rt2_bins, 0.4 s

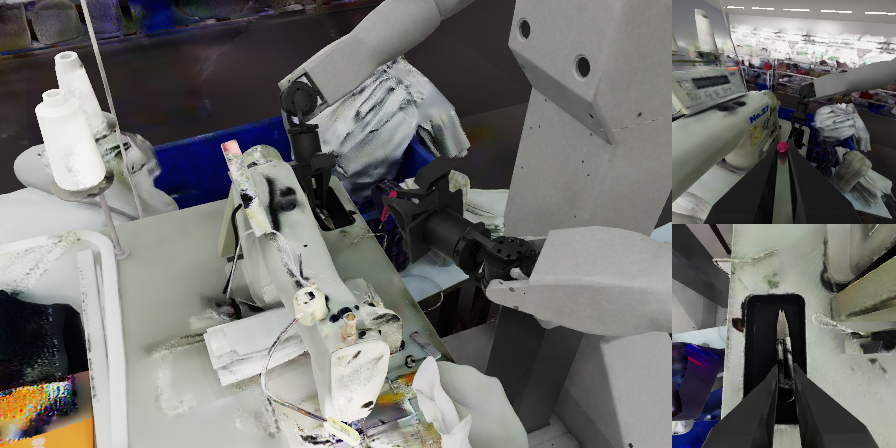R 347 -328 -1, 0 50 -87, 100 1 0, 18. L 338 -26 228, 30 -95 -8, -94 -31 13, 12. Camera 666 594 781, -27 -71 -65, -93 37 0

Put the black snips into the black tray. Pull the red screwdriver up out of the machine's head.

0 128 128 128 128 130 128 162 128 128 128 128 128 128 241
